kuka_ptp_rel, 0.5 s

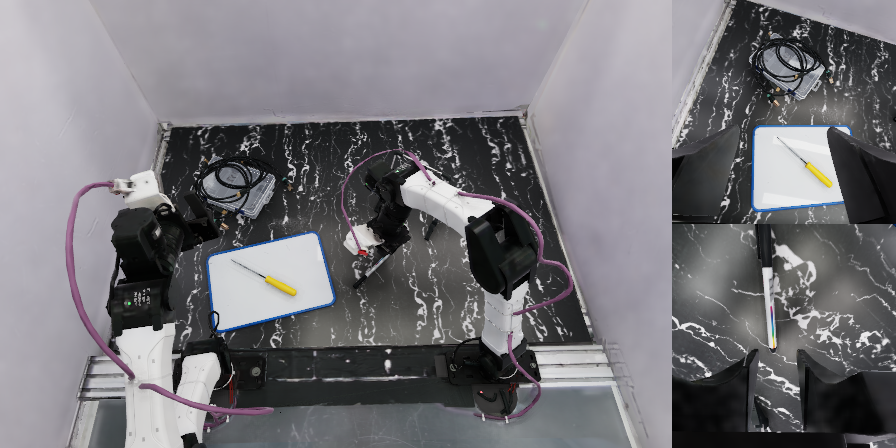R joints 33 111 85 -67 -23 -100, 283 -80 59, -24 28 -93, 73 68 1, 36. L joints 8 39 58 -41 1 -10, 237 327 289, 92 11 -37, 18 -97 18, 88. Camera -176 30 968, 50 1 -87, -2 -100 -2

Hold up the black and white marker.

R: PTP_REL {A1 0.04, A2 0.10, A3 0.18, A4 -0.19, A5 0.16, A6 0.30}
R: GRIP(36.4)
